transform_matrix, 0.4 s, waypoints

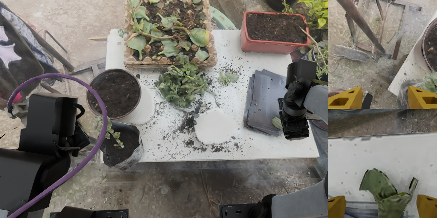R 269 -375 29, -2 -42 -91, -100 2 1, 70. L 203 250 205, 46 28 -84, 55 -84 2, 43. Camera 62 43 719, 35 -4 -94, -4 -100 2
right matrix: -0.013 -1.000 -0.018 0.269 -0.908 0.020 -0.418 -0.375 0.418 0.011 -0.908 0.029; gripper: 0.070
left matrix: 0.702 0.545 0.457 0.203 0.469 -0.838 0.279 0.250 0.535 0.019 -0.844 0.205; gripper: 0.043

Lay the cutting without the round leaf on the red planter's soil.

right matrix: -0.001 -1.000 -0.019 0.269 -0.910 0.009 -0.414 -0.375 0.414 0.017 -0.910 0.030; gripper: 0.071
left matrix: 0.697 0.422 0.579 0.222 0.348 -0.906 0.241 0.293 0.627 0.034 -0.779 0.246; gripper: 0.044
